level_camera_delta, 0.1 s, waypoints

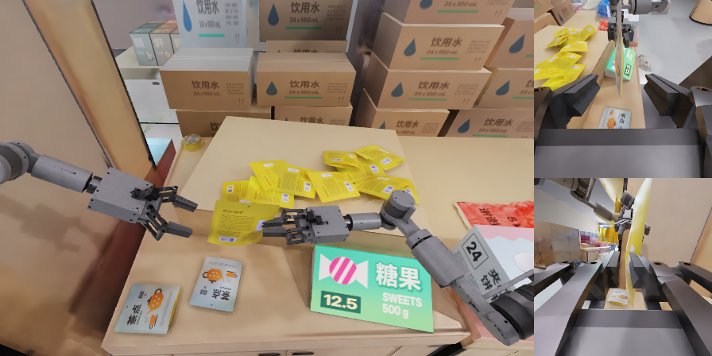R 2 533 394, -98 -11 -16, -15 -10 98, 14. L -183 487 383, 81 59 4, 5 0 -100, 63. Base. Camera 934, 0 67 74, 100 0 0

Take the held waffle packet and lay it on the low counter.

R497526502508505495497 L500500500500500499501
